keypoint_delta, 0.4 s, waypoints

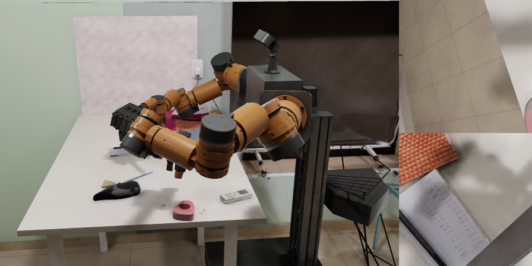R -314 711 1808, -3 100 -5, 88 5 48, 26, tips -96 -79 144, -91 -107 145, -63 -118 143, -37 -90 42, -19 -109 34. L -105 674 1406, 5 86 -51, -52 46 72, 151, tips -93 47 166, -182 206 116, -156 229 115, -37 91 43, -19 109 34. Camera 820, 0 34 94, 100 0 0

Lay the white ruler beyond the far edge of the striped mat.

R468404589490493477478501477t500500500i500500500m500500500r500500500l500500500 L500500500502498497498502503t500500500i500500500m500500500r500500500l500500500
